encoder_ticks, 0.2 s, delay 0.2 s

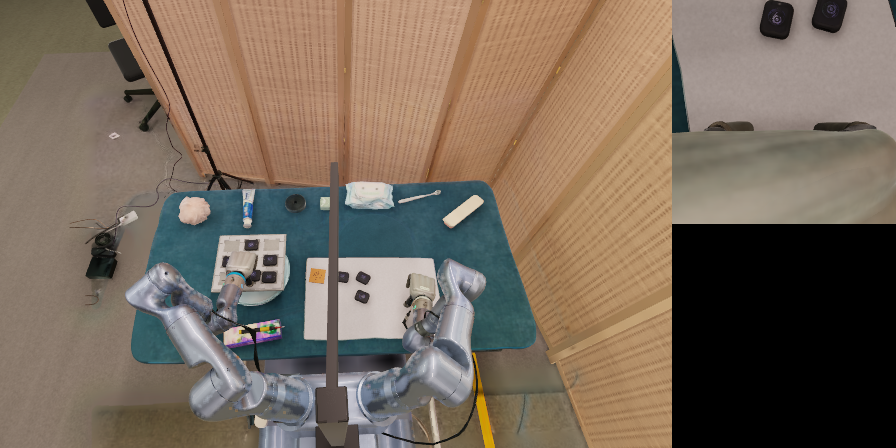R joints 63 -89 -15 -118 -5 100 -12, 337 -251 83, 12 46 -88, 97 -25 0, 54, tips -21 89 126, -35 132 145, -32 80 87, -47 77 77, -62 78 66. L joints -60 -64 7 -118 21 69 35, 401 263 147, 1 -18 -98, 100 -9 2, 40, tips 0 88 123, 17 125 142, 24 77 98, 36 78 78, 52 78 69. Camera -129 -8 1287, 53 -1 -85, -3 -100 -1
2766,1033,1881,700,1988,3183,1909,54,-21,89,126,-35,132,145,-32,80,87,-47,77,77,-62,78,66,1370,1325,2132,706,2286,2837,2450,40,0,88,123,17,125,142,24,77,98,36,78,78,52,78,69

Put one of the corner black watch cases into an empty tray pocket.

2766,1033,1881,700,1988,3183,1909,61,-21,89,125,-35,131,145,-32,80,87,-47,77,77,-62,78,66,1445,1376,2161,795,2400,2739,2361,22,0,88,123,17,125,142,24,77,98,36,78,78,52,78,69
